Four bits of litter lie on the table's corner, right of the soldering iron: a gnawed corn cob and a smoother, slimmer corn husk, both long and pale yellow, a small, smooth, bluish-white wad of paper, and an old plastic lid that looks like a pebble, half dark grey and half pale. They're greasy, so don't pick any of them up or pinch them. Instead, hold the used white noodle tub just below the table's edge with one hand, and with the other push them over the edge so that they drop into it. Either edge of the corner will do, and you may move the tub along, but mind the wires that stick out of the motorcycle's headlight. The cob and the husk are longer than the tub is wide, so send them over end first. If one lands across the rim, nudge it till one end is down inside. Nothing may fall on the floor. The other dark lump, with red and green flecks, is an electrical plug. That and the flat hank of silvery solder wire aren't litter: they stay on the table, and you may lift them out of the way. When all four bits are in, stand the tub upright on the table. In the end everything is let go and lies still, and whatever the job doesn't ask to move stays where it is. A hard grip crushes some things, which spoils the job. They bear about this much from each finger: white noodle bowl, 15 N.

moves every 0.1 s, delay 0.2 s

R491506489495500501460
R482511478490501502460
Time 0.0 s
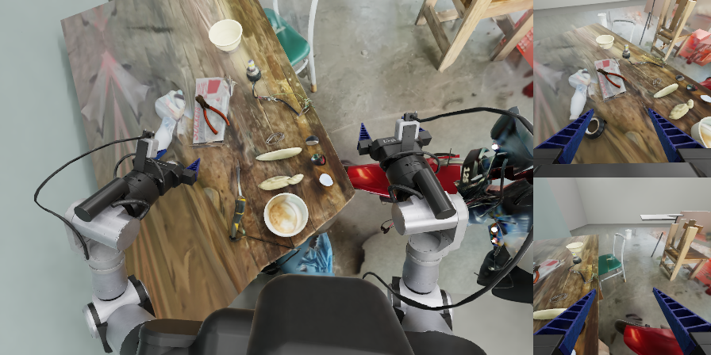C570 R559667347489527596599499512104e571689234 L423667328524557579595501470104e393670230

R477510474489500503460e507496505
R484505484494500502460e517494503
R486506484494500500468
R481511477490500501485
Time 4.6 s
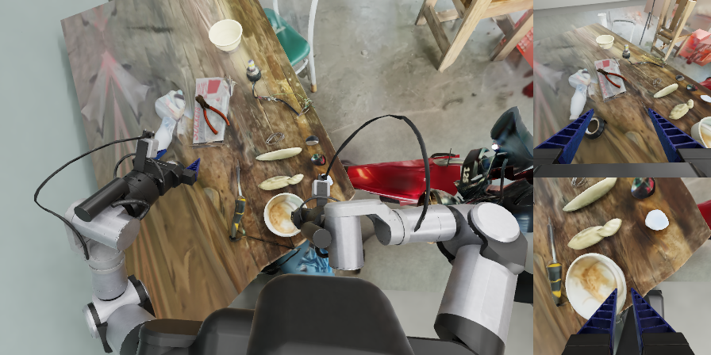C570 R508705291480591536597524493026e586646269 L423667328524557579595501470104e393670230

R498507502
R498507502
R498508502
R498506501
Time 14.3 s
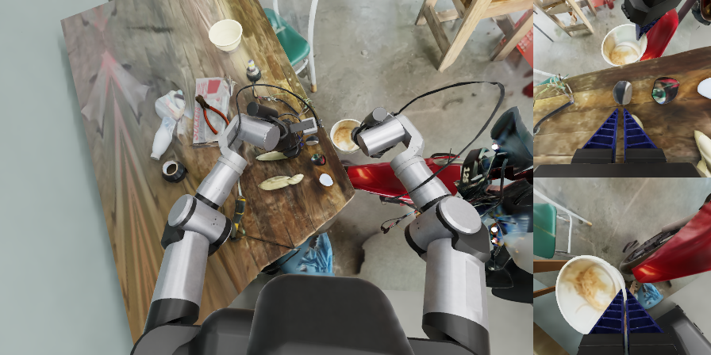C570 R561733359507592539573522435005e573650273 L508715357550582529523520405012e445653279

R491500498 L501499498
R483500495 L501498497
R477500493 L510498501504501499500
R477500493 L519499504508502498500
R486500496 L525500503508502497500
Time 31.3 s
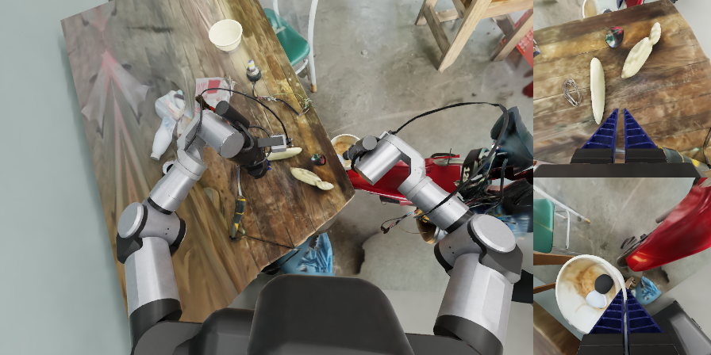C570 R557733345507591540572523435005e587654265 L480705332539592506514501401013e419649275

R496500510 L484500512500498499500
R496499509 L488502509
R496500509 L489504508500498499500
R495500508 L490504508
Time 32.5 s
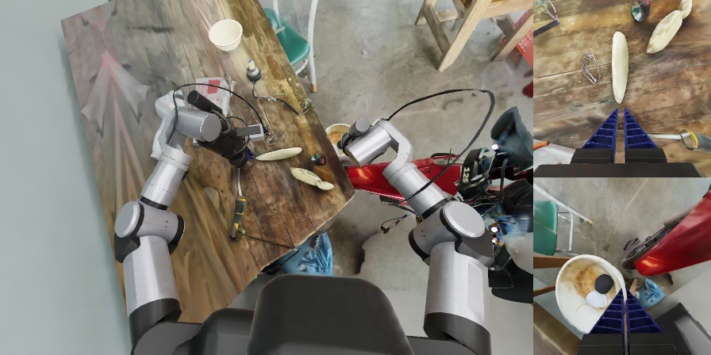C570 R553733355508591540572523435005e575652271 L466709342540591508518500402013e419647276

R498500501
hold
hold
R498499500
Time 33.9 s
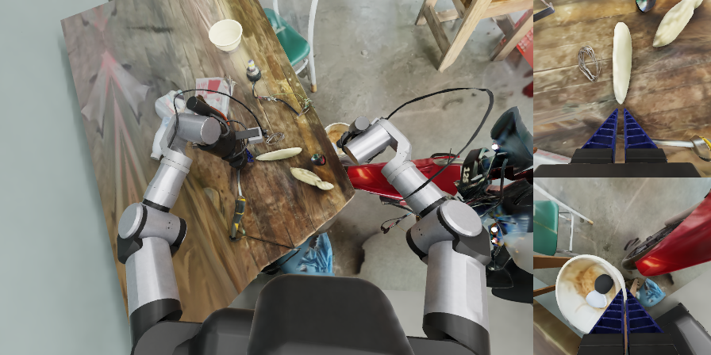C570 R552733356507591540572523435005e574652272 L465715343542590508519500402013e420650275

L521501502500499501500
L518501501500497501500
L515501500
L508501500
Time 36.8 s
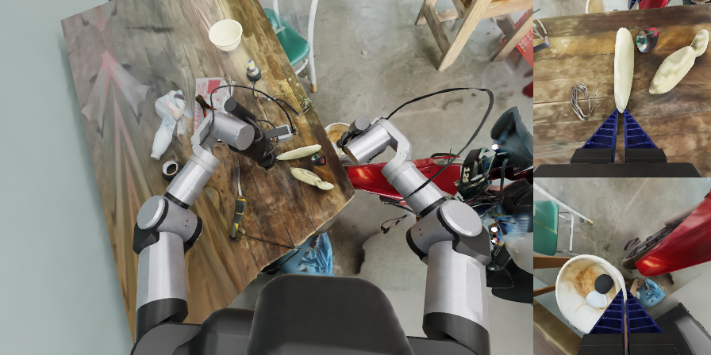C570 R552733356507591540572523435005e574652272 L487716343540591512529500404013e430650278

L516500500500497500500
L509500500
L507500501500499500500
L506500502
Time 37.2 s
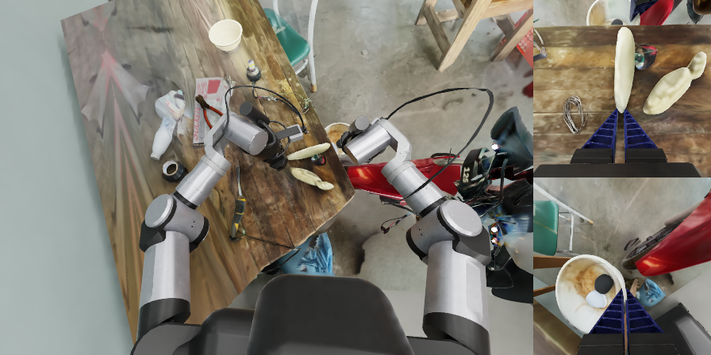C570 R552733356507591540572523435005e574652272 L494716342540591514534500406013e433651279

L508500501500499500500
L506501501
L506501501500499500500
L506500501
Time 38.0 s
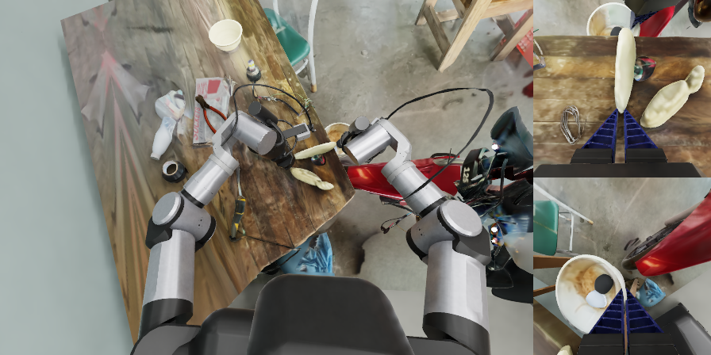C570 R552733356507591540572523435005e574652272 L499716343539591515537499407013e437650279

hold
hold
R503500492
R506500484
R507503479 L510500503
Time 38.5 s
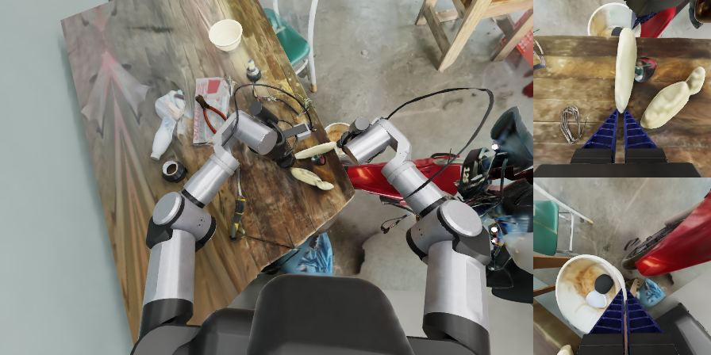C570 R552733355507591540572523435005e575652271 L499716343539591515538499407013e438650279

R506503479 L520500507
R503502487 L524500508501500499500
R501502495 L521500509502499498500
L520500508502499495500
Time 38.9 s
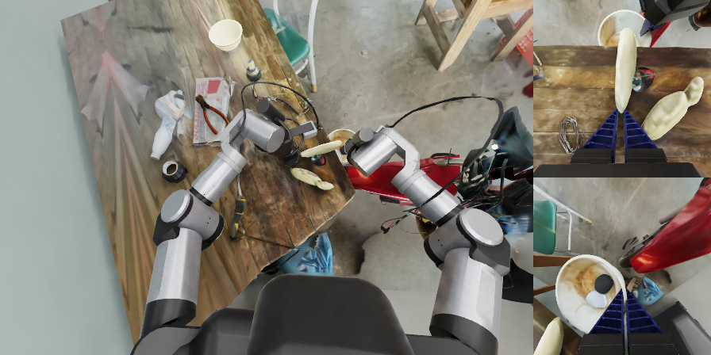C570 R555733348507591540572523434005e583653267 L505716345540590516537500407013e443649280

L521500508502500493500
L520500507503500491500
L519499506504499490500
L504495500502500494500
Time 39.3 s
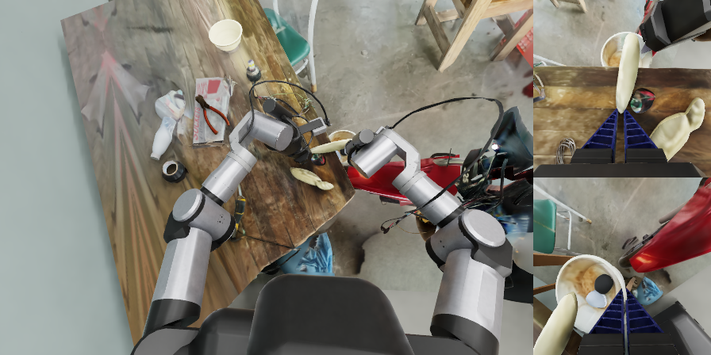C570 R555733348507591540572523435005e584653267 L514716348547586519537500407013e449649280

L491490497
L490491498
L495492498
L497490498
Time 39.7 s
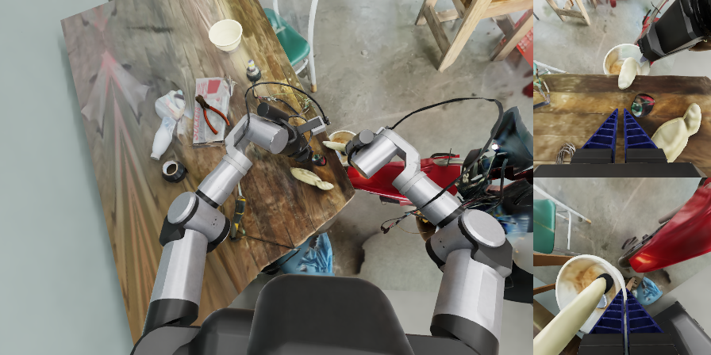C570 R555733347507591540572523435005e584653267 L515713349552583522537501407013e445651279

L497489499
L498491500
L498493500
L498493500
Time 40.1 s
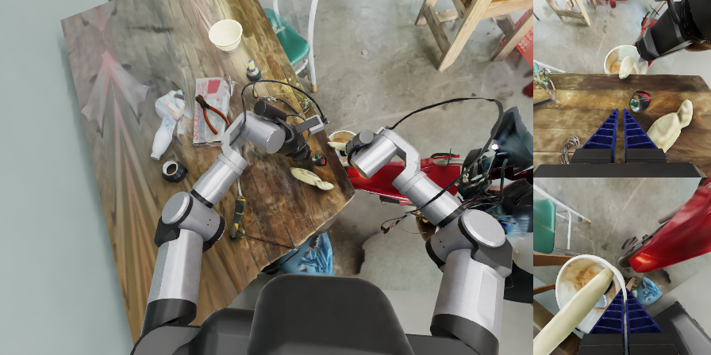C570 R555733347507591540572523435005e584653267 L514710348552583521537500407013e442651280

L498493500
L498493500
L499493500
L500496501
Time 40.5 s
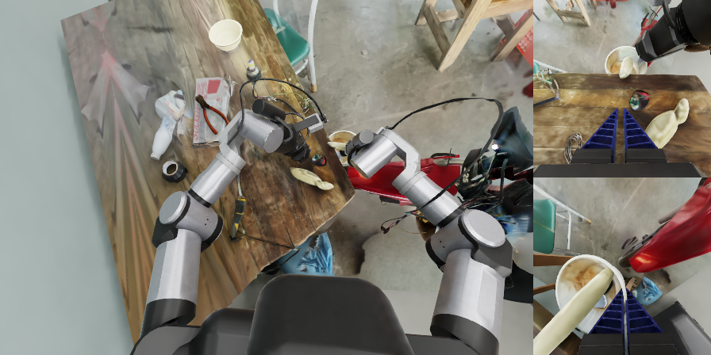C570 R555733347507591540572523435005e584653267 L513708348552583521537500407013e441650280

L500498501
hold
hold
hold
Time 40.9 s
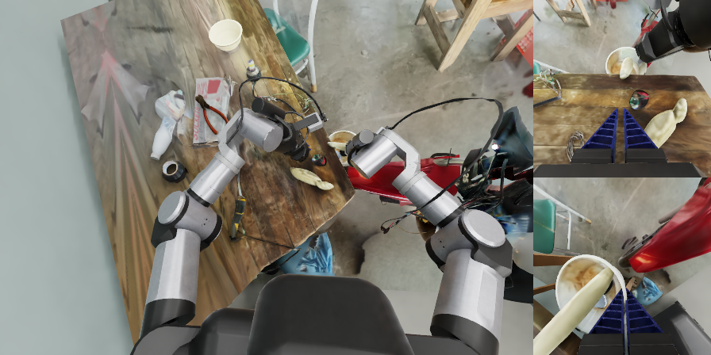C570 R555733347507591540572523435005e584653267 L513707348552582521537500407013e441650280

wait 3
R498500504 L504500493498492502500
R497500509 L508500487496484503500
R496498511 L512501481497485504500
R496498511 L511502482497485504500
R496499511 L512502481497485504500
R496499511 L512501482497484504500
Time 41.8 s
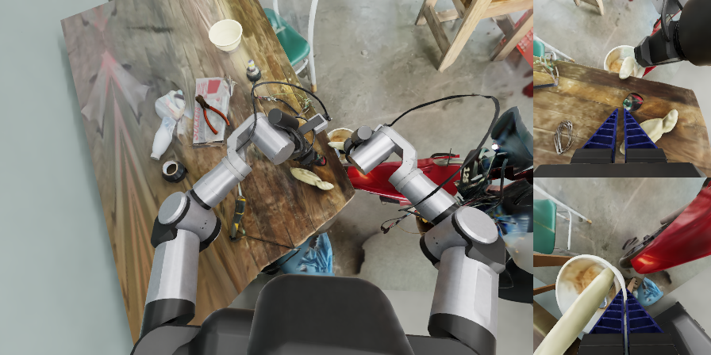C570 R554733350507591540572523435005e581653269 L515707343543586528558498418013e441651279

R498499507 L513500482497484504500
R499498503 L513501482496484504500
L512501483496484504500
R499498501 L511500484497484504500
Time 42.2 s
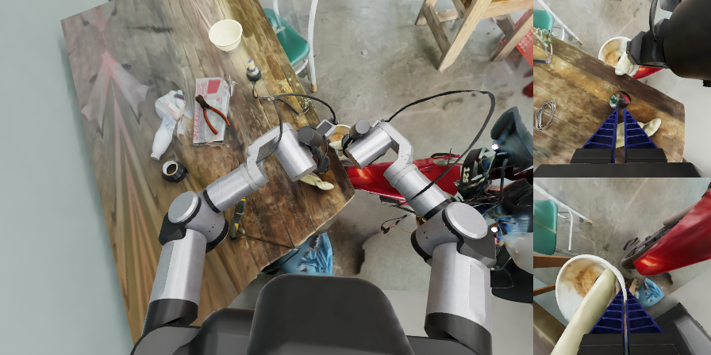C570 R553733354508591540572523435005e577653270 L520707336531589533577497436013e447651279

R499498501 L510502485497484505500
L509504485497484505500
L506515491498490503500
L503526495499497501500e504504498
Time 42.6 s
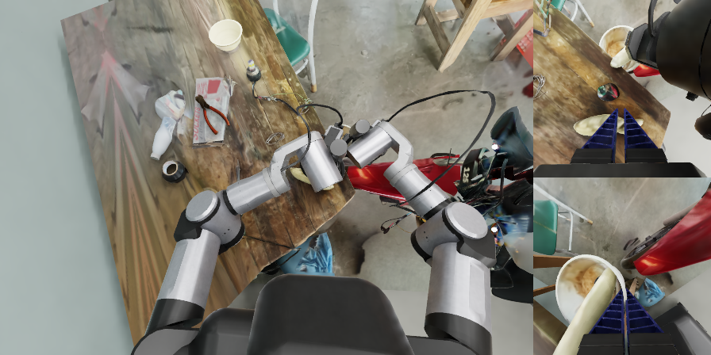C570 R553733354507591540572523435005e577653271 L524708329517593533590499457013e456650279

L493522490e488506500
L485511485
L484504482
L484503481
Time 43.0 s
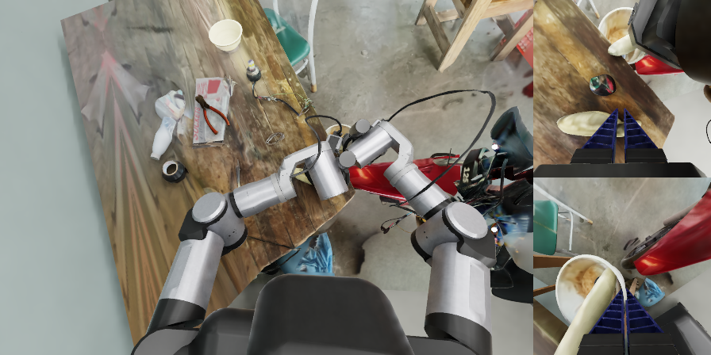C570 R553733354507591540572523435005e577652271 L524715326513593533593500463013e457652278

L483501483
L481501485e475500502
L479502488e474498502
L478501489
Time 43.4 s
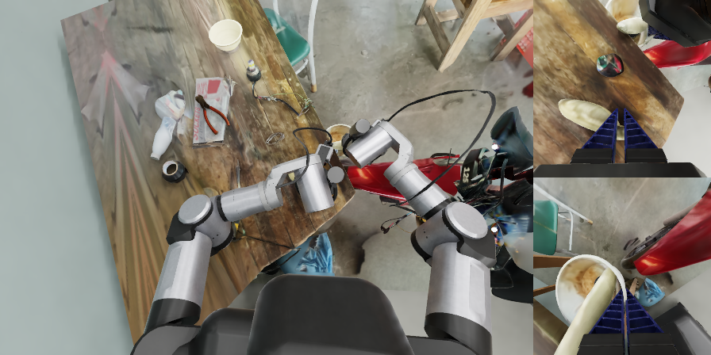C570 R553733354507591540572523435005e577652271 L517715319514593533593499463013e448655278

L478502490
L478502492
L489492486500499500500
L501481479500497500500
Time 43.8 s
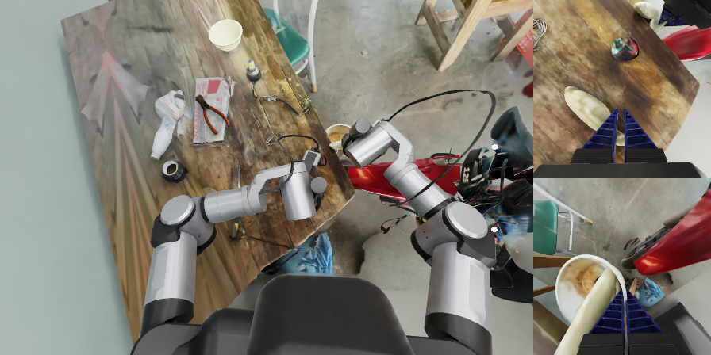C570 R553733354507591540572523435005e577652271 L507715315513593533593500463013e438654278

L497481475500498499500e493486505
L488487476501498499500e483485503
L483492479
L492496486
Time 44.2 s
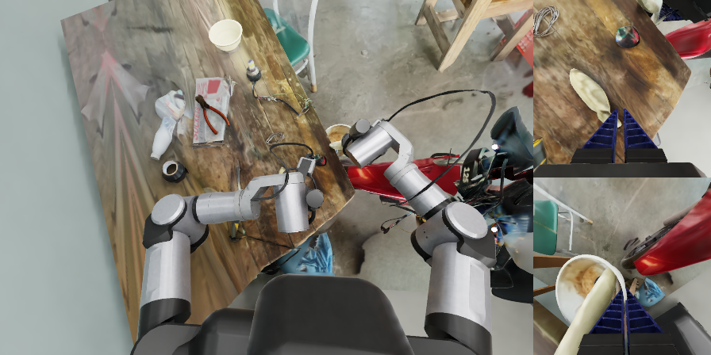C570 R553733354507591540572523435005e577652271 L504710307512593533595499467013e434652278

L492500491500499500500
L489501492e488485502
L488501492e487482503
L490500494500500501500
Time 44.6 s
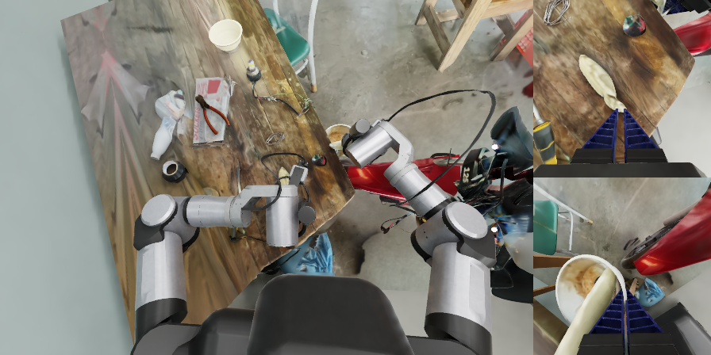C570 R553733354507591540572523435005e577652271 L499708301512593534595499469013e429650278

L493501493
L494501495
L494502495500499500500e494488501
L494501496e494486502
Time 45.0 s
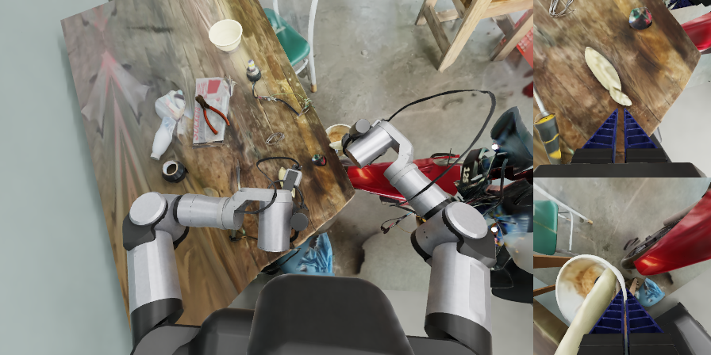C570 R553733354507591540572523435005e577652271 L496708299511593534595500469013e425646278

L494500497
L495501496
L497502496
L498502498e499493501
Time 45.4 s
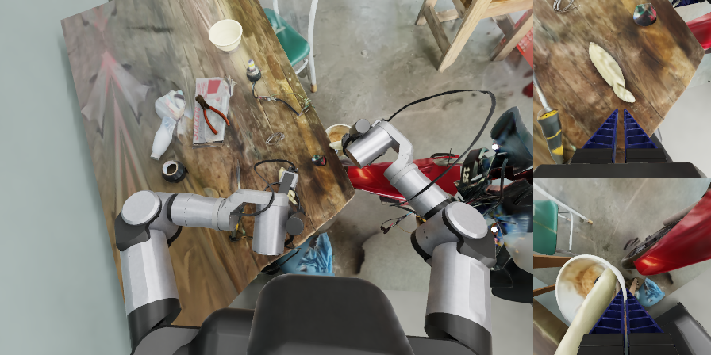C570 R553733354507591540572523435005e577652271 L494708298511593534595500470013e423642278

Le500493502
hold
hold
hold
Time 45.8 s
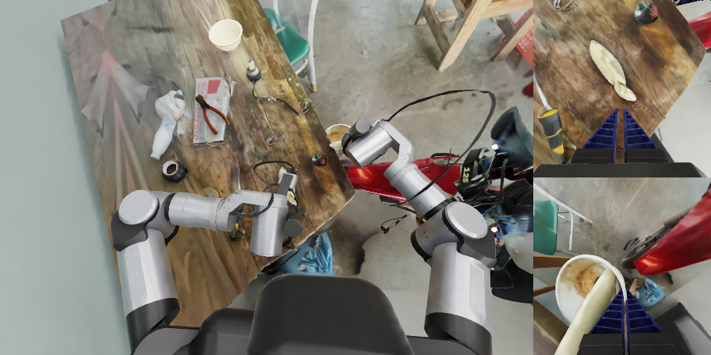C570 R553733354507591540572523435005e577652271 L493708297511593534595500470013e423641279

L513500507498499501500
L525500515496499502500
L521498515
L521499516497499501500
L527502517495499501500
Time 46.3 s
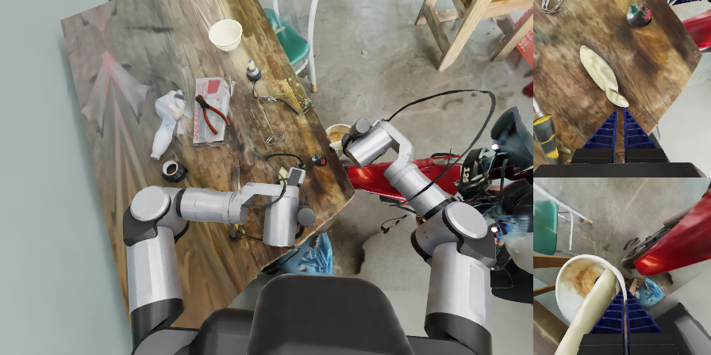C570 R553733354507591540572523435005e577652271 L499709300509595531596500470013e429641281

L520500515
L507511507
L503523503e503508499
L491520497
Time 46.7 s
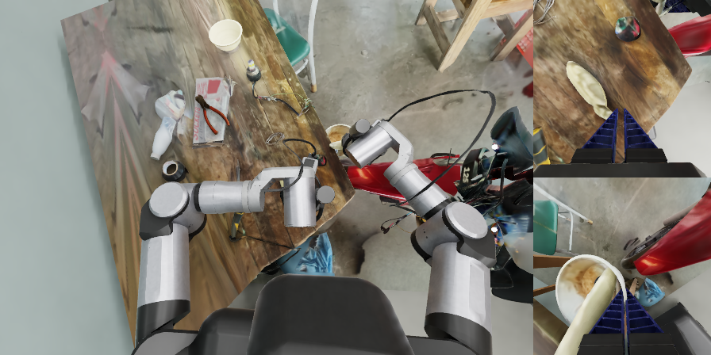C570 R553733354507591540572523435005e577652271 L507710306508596527596500472013e438641282

L481508495
L478502496
L478501496
L478501499
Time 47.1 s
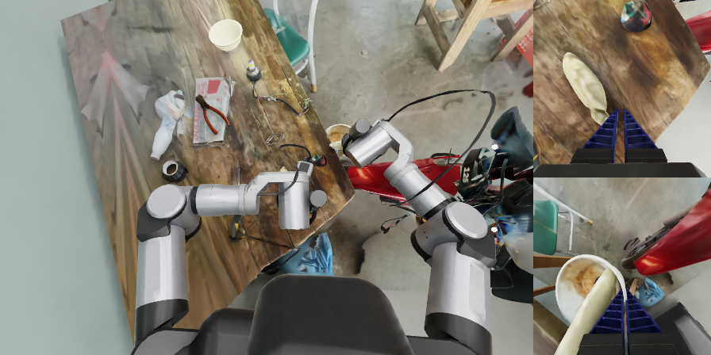C570 R553733354507591540572523435005e577652271 L502715305508596527596500472013e434642281

L479500500
L490499490
L501498480
L502498475
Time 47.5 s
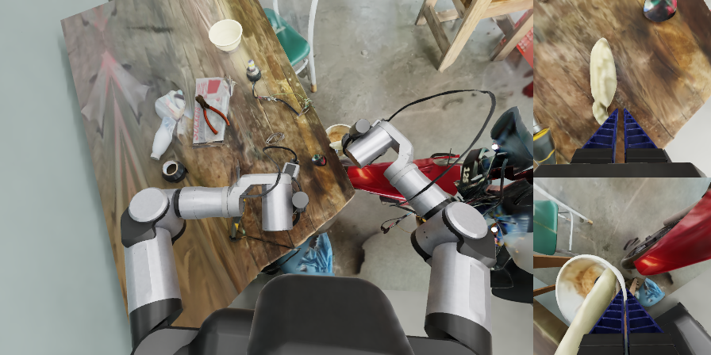C570 R553733354507591540572523435005e577652271 L494716304507596527596500472013e426642280

L498499476
L497500485
L493500491
L489500492
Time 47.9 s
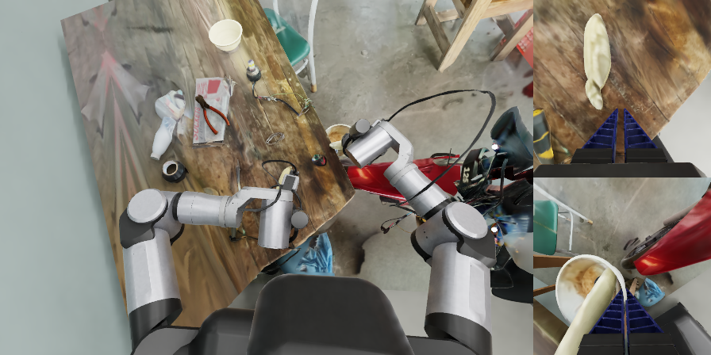C570 R553733354507591540572523435005e577652271 L494715295508596527596500472013e424643279

L489501492
L494501495
L494501499
L493500501
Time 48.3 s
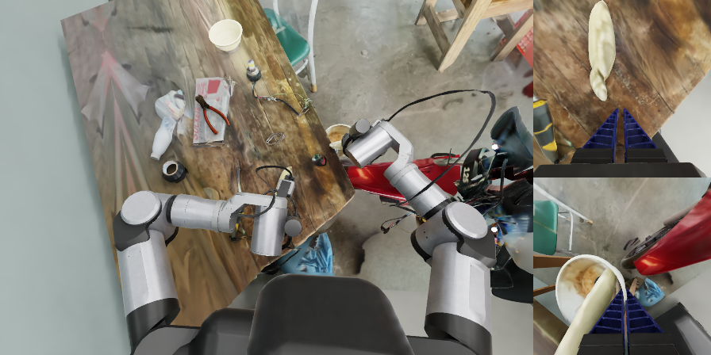C570 R553733354507591540572523435005e577652271 L490715292508596527596500472013e421642278

L493500502
L495500502
L495500501
L495500501
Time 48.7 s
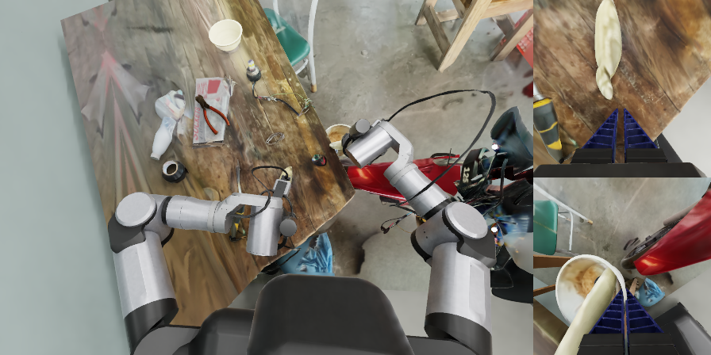C570 R553733354507591540572523435005e577652271 L488715292508596527596500472013e419642277

L496500501
L498500501
hold
hold
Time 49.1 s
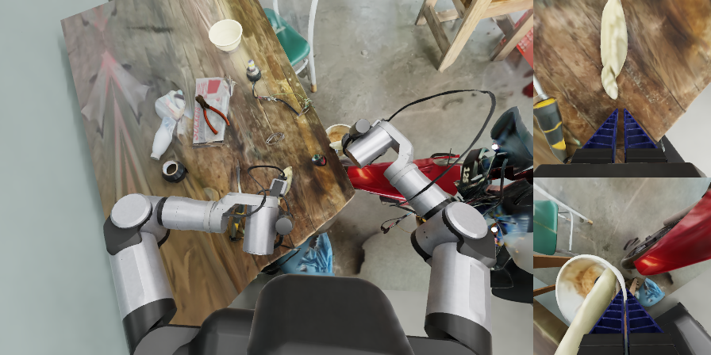C570 R553733354507591540572523435005e577652271 L486715293508596527596500472013e417642276

hold
L498500506500506500500
L495500511500512500500
L495501515500509500500
L499501516500506500500
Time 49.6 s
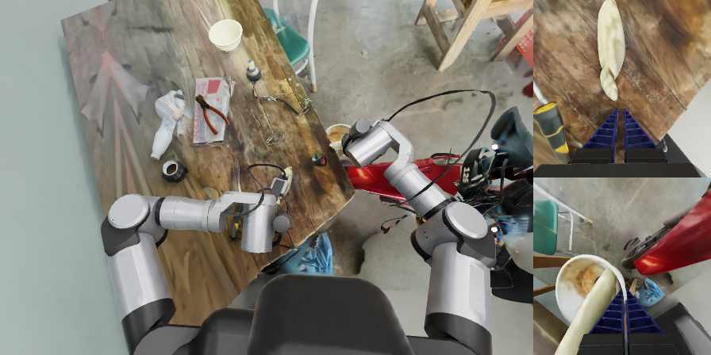C570 R553733354507591540572523435005e577652271 L485715294510596526594500465013e416641276

L507500518500499500500
L514499520500493500500
L516499522500494500500
L513500524500496500500
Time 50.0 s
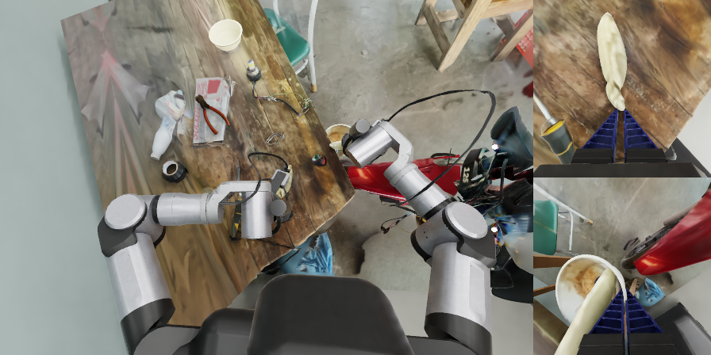C570 R553733354507591540572523435005e577652271 L486716300511596525592500460013e416640276

L509499523501500500500
L506499520501502500500
L504500517500502500500e505504501
L503500510e503505500
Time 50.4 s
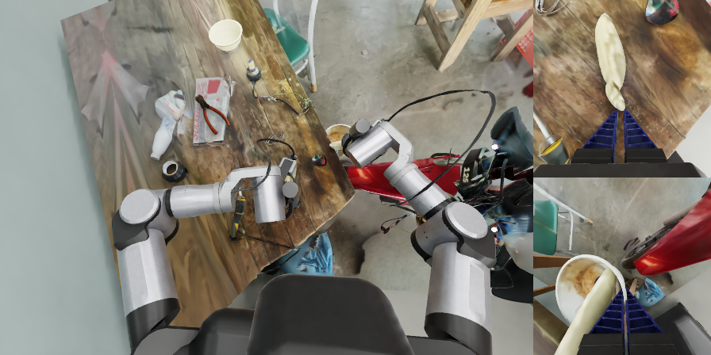C570 R553733354507591540572523435005e577652271 L491716309510596526593500463013e422641279

L501500508500502499500
L500500509500504500500
L499500509500503500500
L501499507
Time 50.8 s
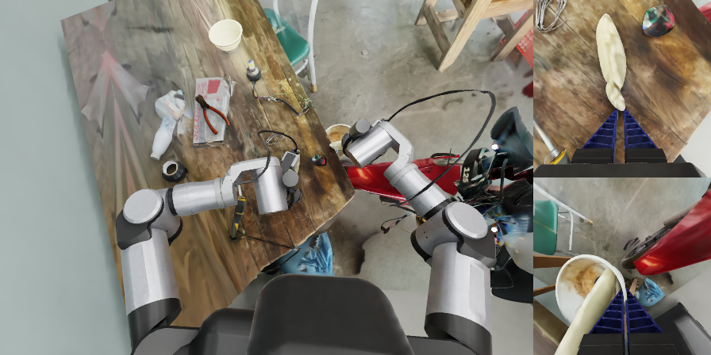C570 R553733354507591540572523435005e577652271 L492716313511596525591500459013e424642279

L501499506500502500500
L501499507500503500500
L502499507500503500500
L502499506
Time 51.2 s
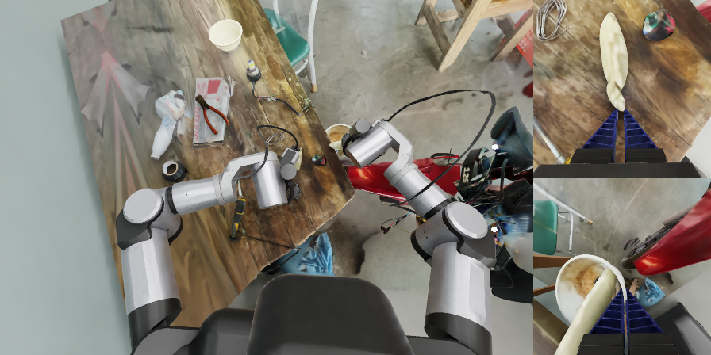C570 R553733354507591540572523435005e577652271 L492716316512596525589500455013e424641279

L501499504
hold
hold
hold
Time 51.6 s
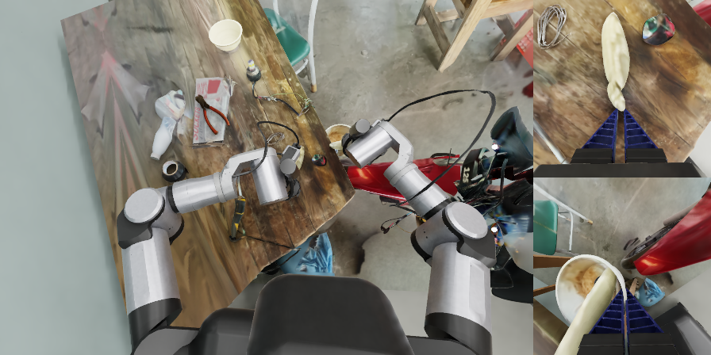C570 R553733354507591540572523435005e577652271 L492716318513596524588500453013e425641279

L504500512500506499500
L506500523500512499500
L506499528501512500500
L506499528501512500500
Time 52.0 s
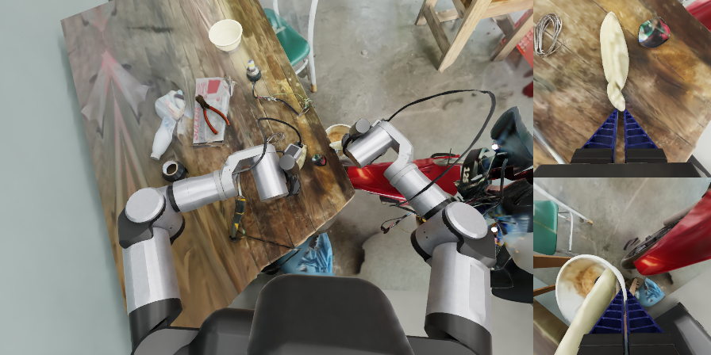C570 R553733354507591540572523435005e577652271 L493716321515596523585500447013e426641280

L504499517500507500500
L503500515500505500500
L505500516500509500500
L504500517500508500500
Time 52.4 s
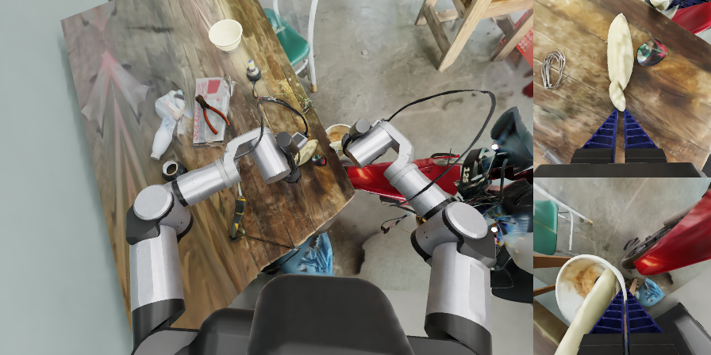C570 R553733354507591540572523435005e577652271 L495716330518596521575500434013e431640281

L502500510500504500500
L503499508500503500500
L504499508500504500500
L504499509500504500500
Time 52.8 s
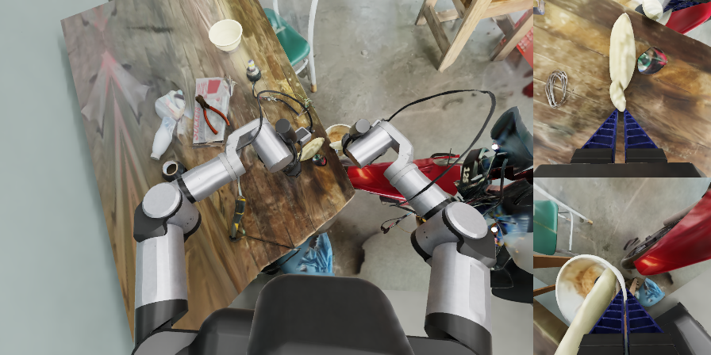C570 R553733354507591540572523435005e577652271 L497716335520596519568500427013e435640282

L503500507500503500500
L502500506500502500500
L502500505500503500500
L503500505500503500500
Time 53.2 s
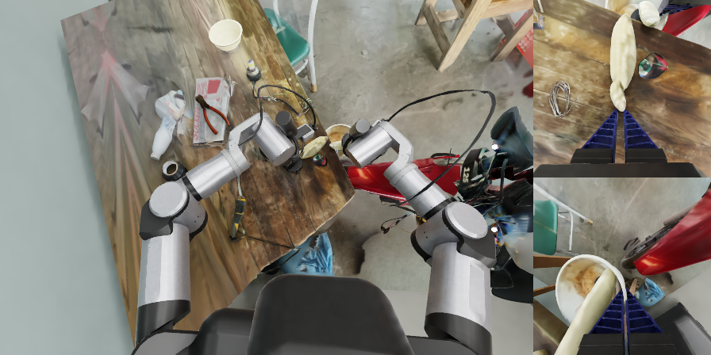C570 R553733354507591540572523435005e577652271 L498716338521596518564500423013e439640282

L503500506500502500500
L502500504
hold
hold
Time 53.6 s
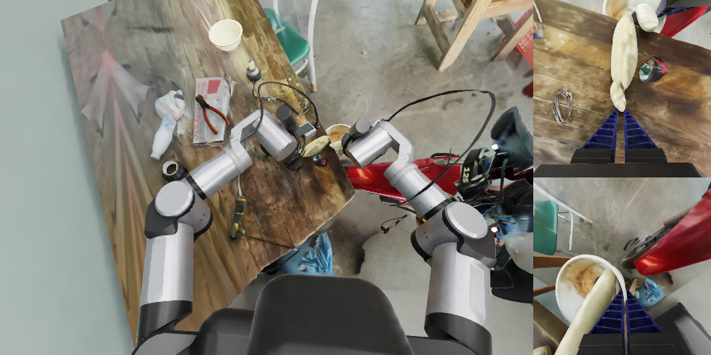C570 R553733354507591540572523435005e577652271 L499716340522596517561500421013e442640283

hold
hold
L507499502500504500500
L514499505500506500500
L515499506500505499500
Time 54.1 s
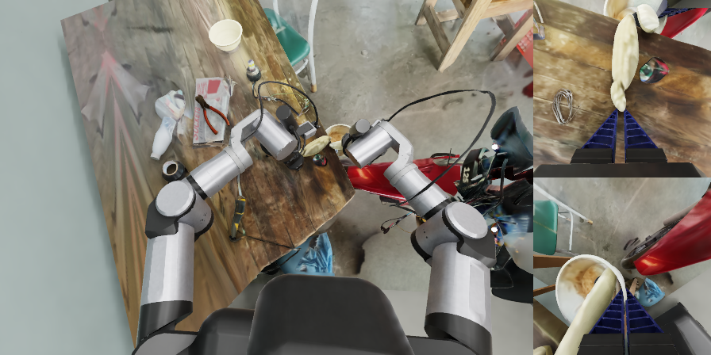C570 R553733354507591540572523435005e577652271 L500716340522596517560500420013e443640283

L512500506501504499500
L509500505501503500500
L505500503
L504500503
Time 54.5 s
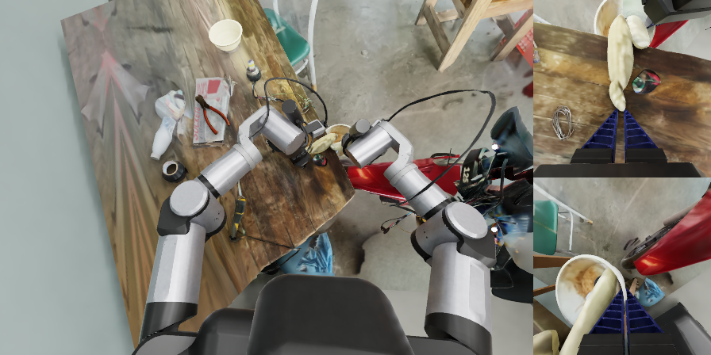C570 R553733354507591540572523435005e577652271 L506716342524596516553500415013e450639283

L504500502501501500500
L506499502
L505500502501502500500
L505500502
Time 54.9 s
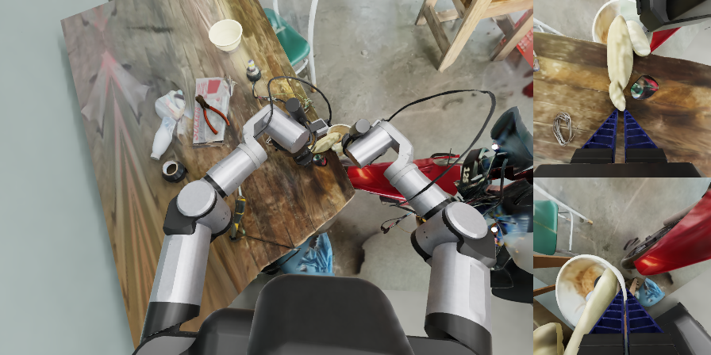C570 R553733354507591540572523435005e577652271 L508716343524596516552501415013e454639282

L504500502501501500500
L503500501
hold
hold
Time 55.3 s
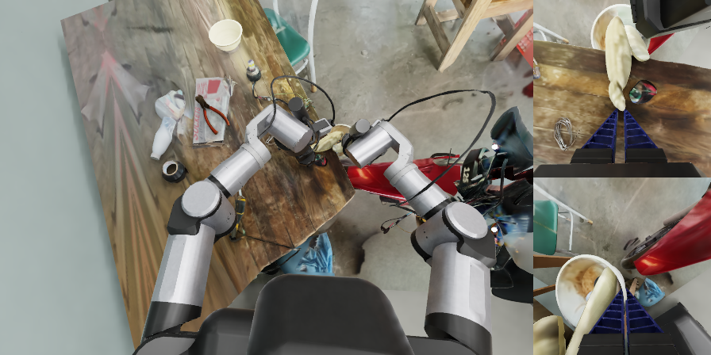C570 R553733354507591540572523435005e577652271 L510715344525595517550502414013e456639282

hold
hold
R502500493499499501500
R505500486
R506501490 L508500504503501500500
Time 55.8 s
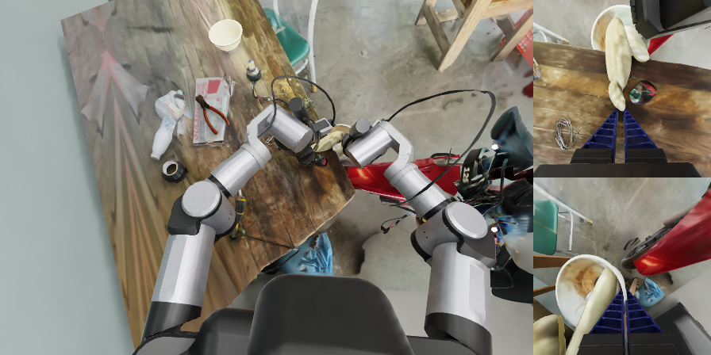C570 R552733353507591540572523435005e577652270 L510715344525595517550502414013e456639282

R501501497 L517500508507501500500
L520500508508500500500
L519499508507501500500
L505494501504501500500
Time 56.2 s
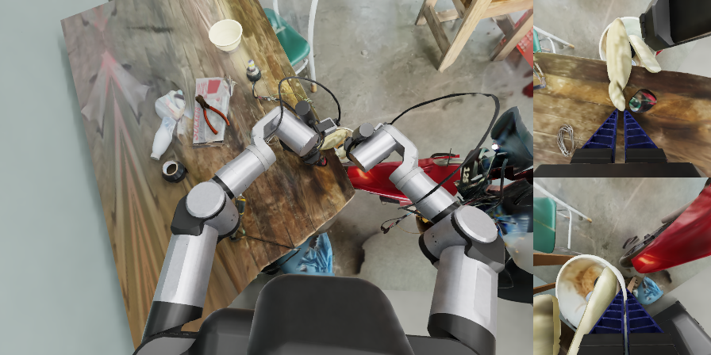C570 R554733350506592539572523435005e581653269 L514715346525594523550508414013e458639282

L490490497
L488493496
L495493496
L496492498
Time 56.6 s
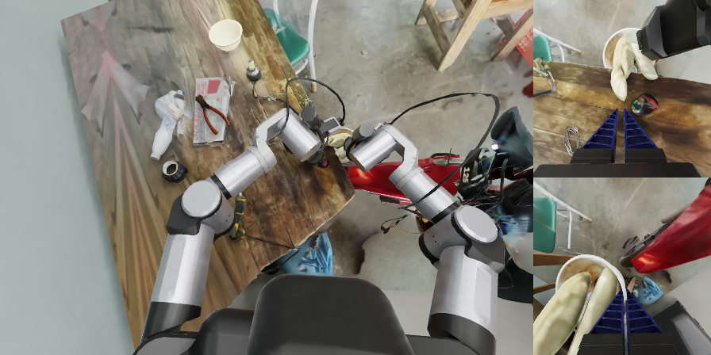C570 R554733350506592539573523435005e581653269 L515713347525593528550512414013e455638282

L497491499
L499491499
L499492499
L498493500
